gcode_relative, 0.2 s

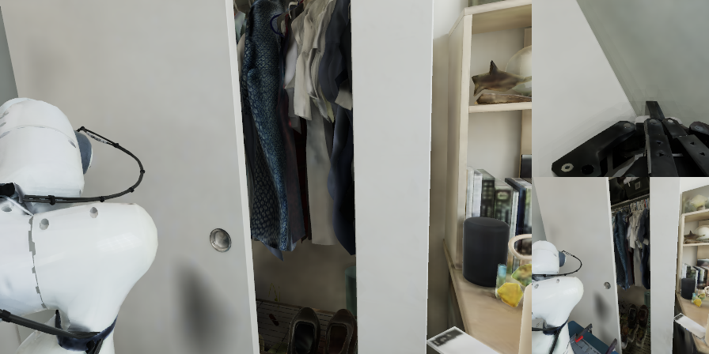R 334 843 240, 66 40 -64, -12 89 43, 0. Camera -150 -413 481, 83 53 -17, 53 -85 -7

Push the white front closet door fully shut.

G91 G1 X-1.1 Y0.3 Z0.5 A0.6 B0.0 C0.1 S0.3
